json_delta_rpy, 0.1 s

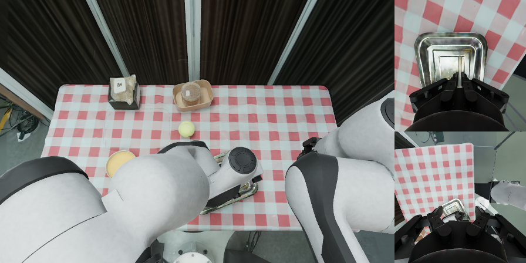R 324 -252 300, -3 1 -100, -100 0 3, 85. L 333 -89 30, 0 0 -100, -89 -46 0, 8. Camera 177 -2 897, 37 5 -93, 11 -99 -1

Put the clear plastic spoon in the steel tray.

{"left": {"grip": 0.01}}
